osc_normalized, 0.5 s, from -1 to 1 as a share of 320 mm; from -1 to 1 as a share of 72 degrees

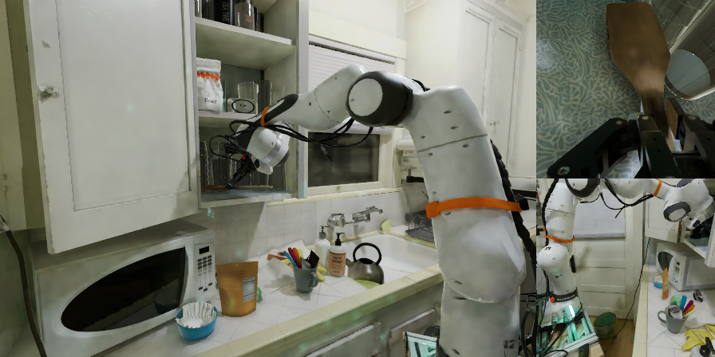R 717 -339 397, 74 -13 -67, 13 -94 32, 20. Camera 170 557 519, 39 -92 -9, -92 -39 0

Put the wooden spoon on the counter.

[0.000, 0.000, 0.002, 0.000, 0.000, 0.000, 1.00]
